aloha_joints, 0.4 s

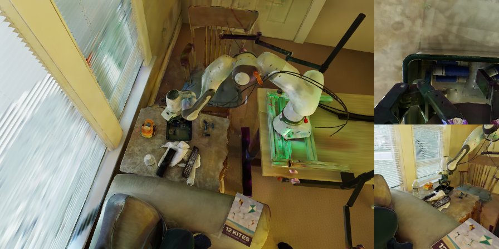R joints -20 68 19 -83 -32 145 -81, 671 -37 32, -1 0 -100, -100 -10 1, 62. Camera 519 729 1494, 5 -46 -89, -100 -10 0
[-0.354, 1.182, 0.333, -1.442, -0.555, 2.535, -1.406, 0.70]

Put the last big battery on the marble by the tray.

[-0.347, 1.218, 0.326, -1.407, -0.560, 2.544, -1.406, 0.70]
